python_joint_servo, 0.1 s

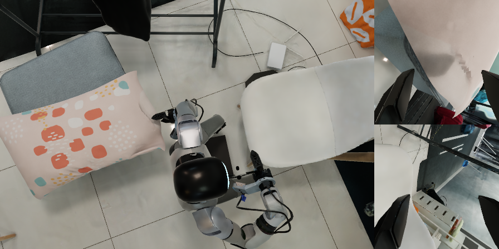R joints -50 -41 22 -14 -8 -53 70, 213 18 780, 0 84 -54, -25 53 81, 78. L joints -7 35 -71 61 18 -12 -72, -114 291 468, -89 9 -44, -43 9 90, 77. Camera -34 14 1878, 3 16 -99, 98 -21 0
right.servo_j([-0.866, -0.708, 0.383, -0.243, -0.147, -0.924, 1.216])
right.gripper.move(0.078)
left.servo_j([-0.114, 0.617, -1.234, 1.057, 0.314, -0.204, -1.259])
left.gripper.move(0.077)

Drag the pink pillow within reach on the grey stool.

left.servo_j([-0.092, 0.570, -1.253, 1.165, 0.333, -0.255, -1.203])
left.gripper.move(0.078)
